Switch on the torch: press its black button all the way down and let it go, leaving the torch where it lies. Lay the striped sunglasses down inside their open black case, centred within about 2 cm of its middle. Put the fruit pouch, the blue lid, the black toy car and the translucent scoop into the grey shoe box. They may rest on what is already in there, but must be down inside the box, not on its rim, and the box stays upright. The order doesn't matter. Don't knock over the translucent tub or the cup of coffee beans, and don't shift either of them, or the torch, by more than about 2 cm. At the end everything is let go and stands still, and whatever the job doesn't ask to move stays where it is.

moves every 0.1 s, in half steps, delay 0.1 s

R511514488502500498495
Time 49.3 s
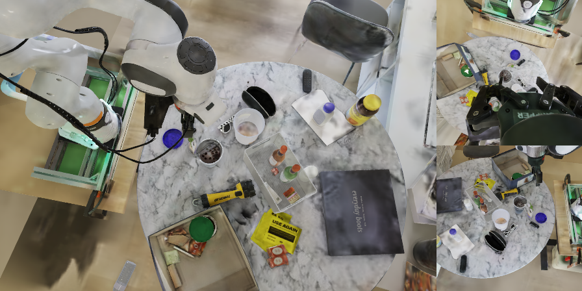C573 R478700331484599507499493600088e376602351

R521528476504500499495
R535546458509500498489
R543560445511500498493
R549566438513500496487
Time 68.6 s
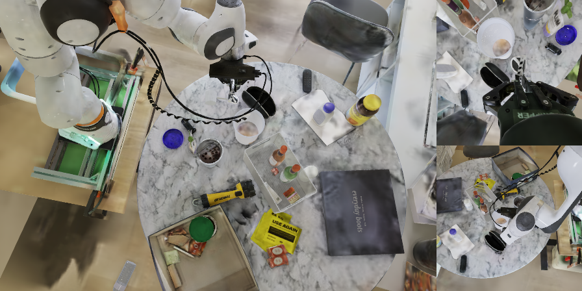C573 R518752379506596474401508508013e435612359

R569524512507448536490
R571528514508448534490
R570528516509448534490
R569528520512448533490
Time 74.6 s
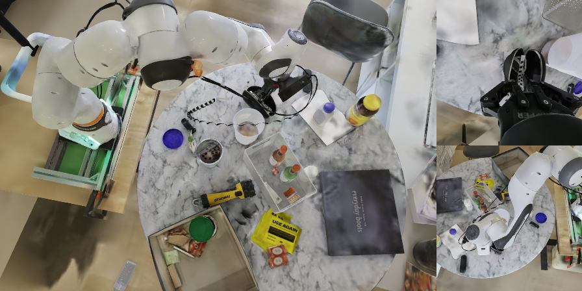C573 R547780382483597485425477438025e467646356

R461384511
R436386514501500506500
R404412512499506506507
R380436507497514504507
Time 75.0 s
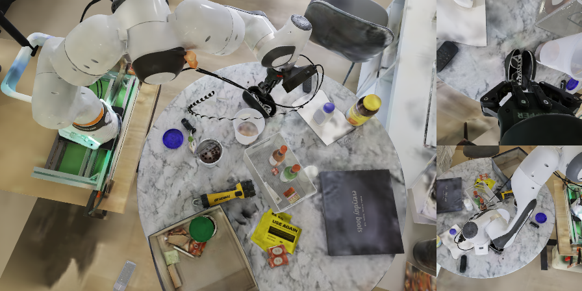C573 R546766385485598484425478438026e462638356

R365464502495526497513
R364482500494536491507
R362494499494542487512
R364500496493544484506
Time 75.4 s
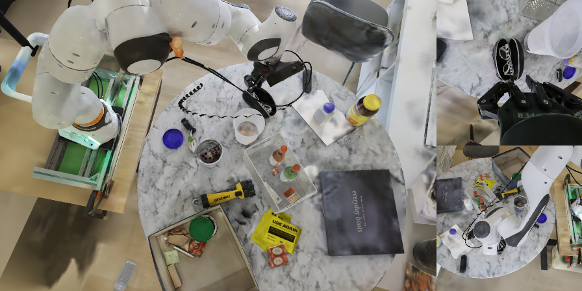C573 R534764386486598483417479448040e456629357

R367500490491546482512
R372500487492546480507
R376498486490544480512
R378498486490544480507
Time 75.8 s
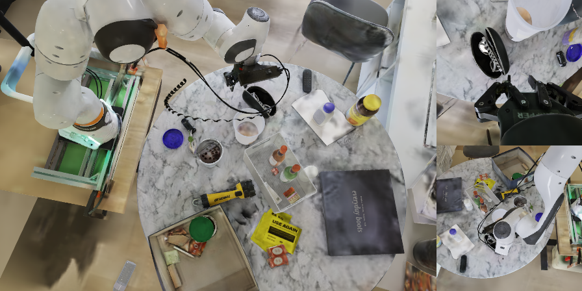C573 R519767388490598483406485470053e449622359

R382498487492544480512
R392498487494540480507
R411496486495532483505
R426498483496524487506
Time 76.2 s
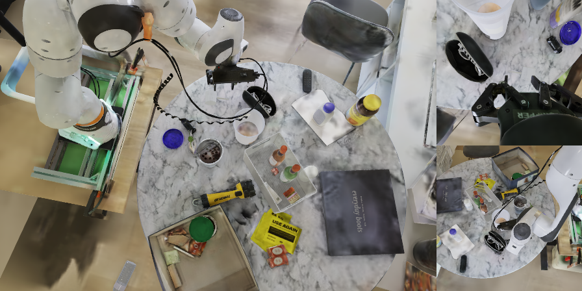C573 R505770388495598481401494491066e443618361

R438500482498518491506
R449500482497514493505
R456500483499510494500
R462498486499508496500
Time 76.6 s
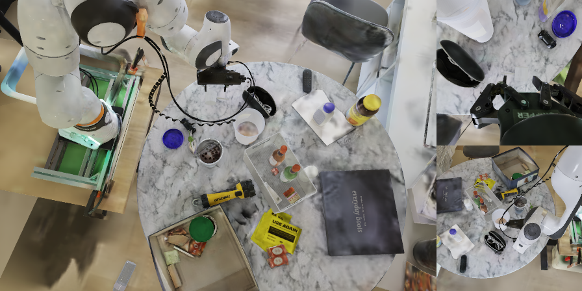C573 R497773388498598480400498501072e441616363

R470494488499504496500
R476496487
R482498486
R484502487
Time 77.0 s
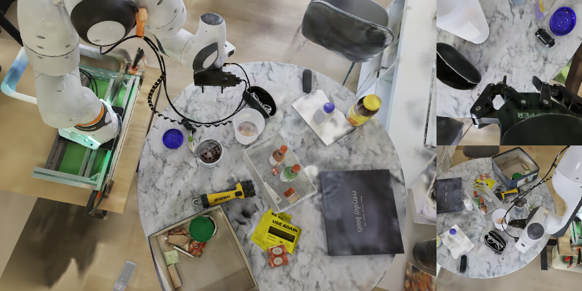C573 R495774387499598480400500503072e441616363

R484506487
R484506489
R484504491
R485502493
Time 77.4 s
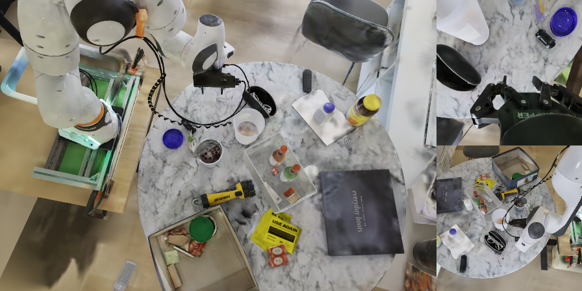C573 R495775386500598480400500503072e441616363

R487502493
R487500493
R487500493
R487500495
R491498496
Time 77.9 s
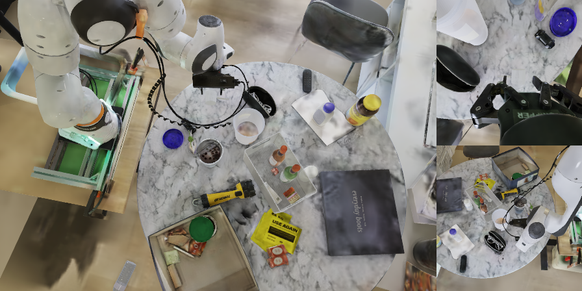C573 R494776386499598479400500503072e441616363

R495496497
R498496498
R500494498
R500494500
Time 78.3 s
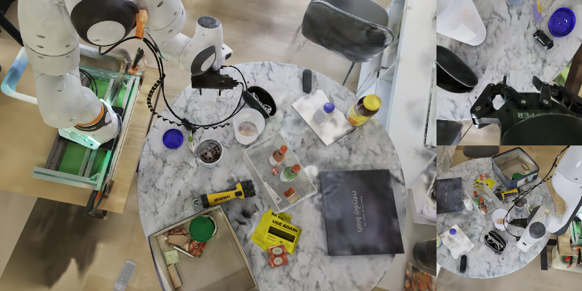C573 R493776386499598479400500503072e441616363

R500494500
R500494500
R500496498
hold
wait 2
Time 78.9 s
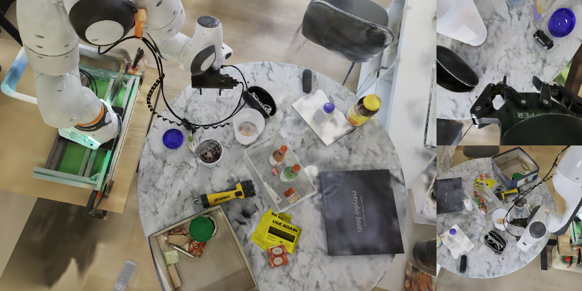C573 R493775386500598480400500503072e440616363

hold
R499520496
R500538492
R499538494
R499550496502502502500
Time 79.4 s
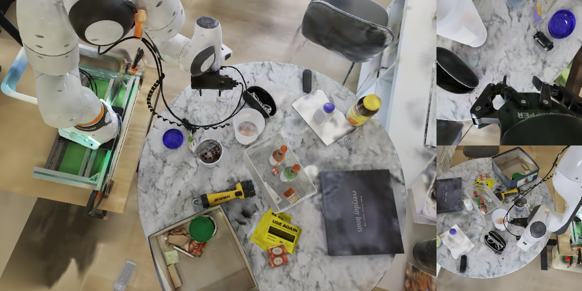C573 R493776384500598479400501503072e441616363

R500556498
R504558499
R506556501
R509548504
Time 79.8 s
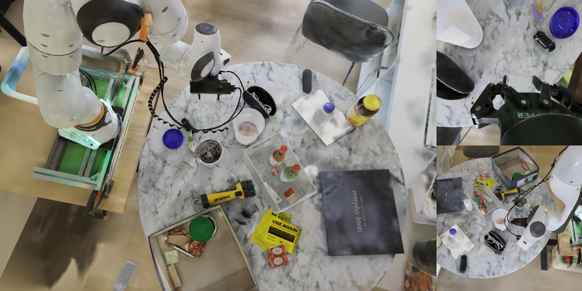C573 R491781383500598479400500504072e444618364

R513542507
R515540507
R515540505
R515540505
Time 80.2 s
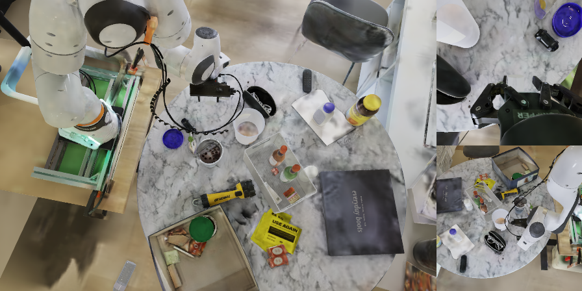C573 R491784382499598479400500504072e446621365

R513538505
R513532505
R513526507
R515522507
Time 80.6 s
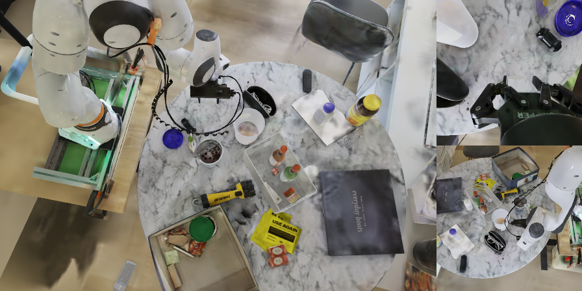C573 R491786382499598479400500504072e448622366

R515522507
R513520509500502500460
R511516508500502500460
R507512505500500500460
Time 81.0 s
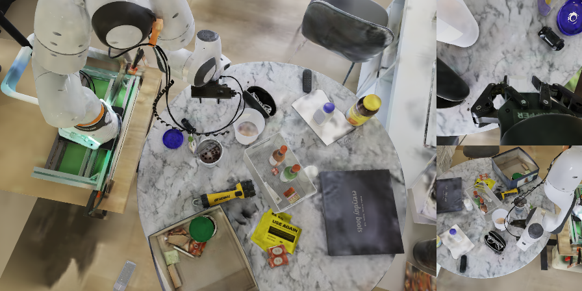C573 R492788382499598479400500504059e449623366

R504506503500500500460
R502502500500500500460
R500496500500500500460
R500496500500500500460
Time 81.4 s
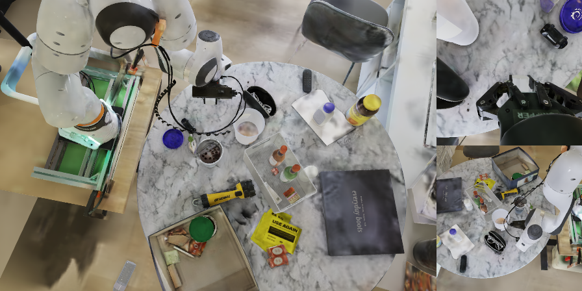C573 R493789383499598479400500504045e449624366

R500496500500500500460
R500496500
R500496500
R498496500
R498496500
R498496500
R498496500
R498496500
R499474504
R498452508
R499414516
R494380519
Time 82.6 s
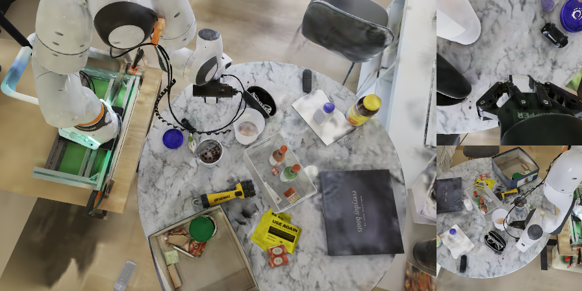C573 R494787384500598480400501504045e448623366

R489352516
R484336511
R480340490
R477352473
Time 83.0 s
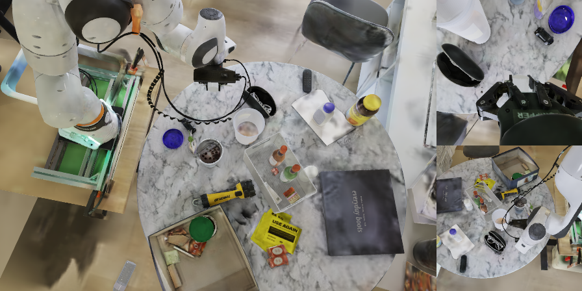C573 R496768390501598480400502505045e437613363

R476382444
R478408424
R477438408499500506490
R479458400501502506490
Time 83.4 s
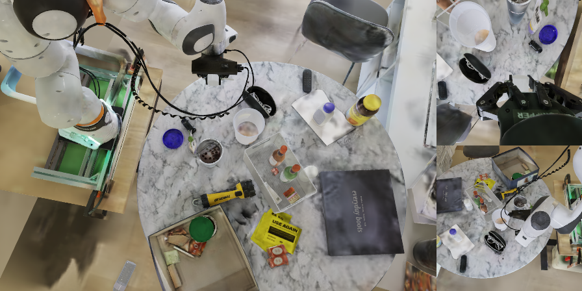C573 R496751384501598479400502505045e422605358

R480476394501504506490
R482488395501504504490
R484492395
R488496398504502503490
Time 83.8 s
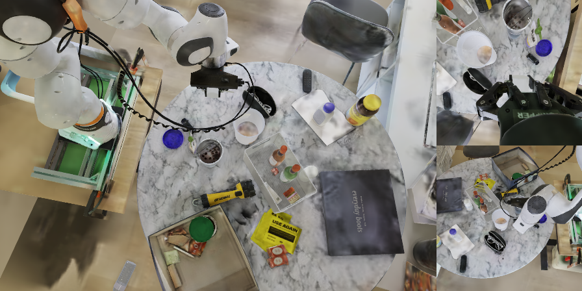C573 R496747369499598478400501508045e416603354

R491496400
R493496401504502501490
R493496401
R495496401502502498490
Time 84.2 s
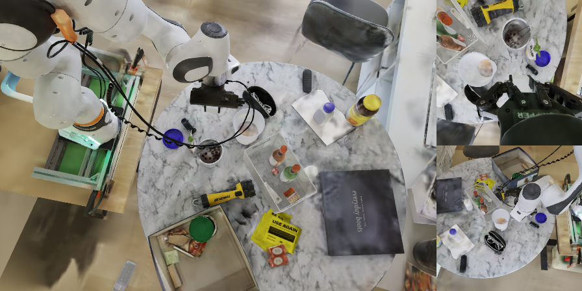C573 R496748352497598479401499511045e415602351

R495496399
R495498399502500498490
R495498399
R495498399502500498490
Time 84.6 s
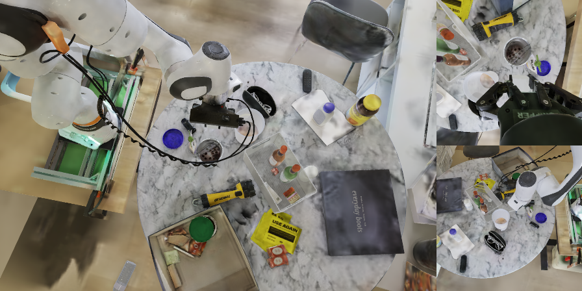C573 R496748338496598479401499514045e414602348

R495498399500500498490
R497500400500500498490
R497502400500500498490
R499502400502500500490
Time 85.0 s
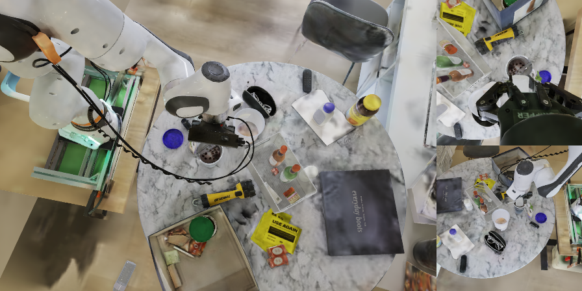C573 R496747325496598479401500516045e414602345

R504504399502500500490
R508506398500500500490
R512510398500502500490
R512512396
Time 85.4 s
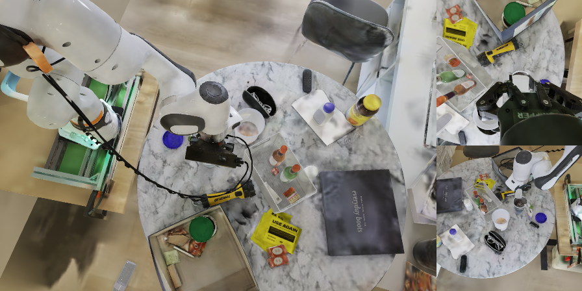C573 R495746311496598479402500519045e415603343

R513512394502500500490
R513512394502500500490
R513514394502502500490
R512514396
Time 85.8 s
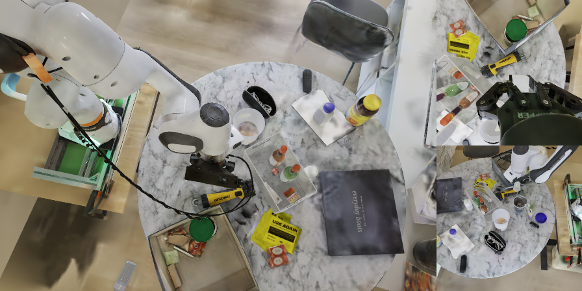C573 R496746294496598479402501521045e418604339

R514514397504502501490
R514514397504504501490
R515514395
R513514394502502500490
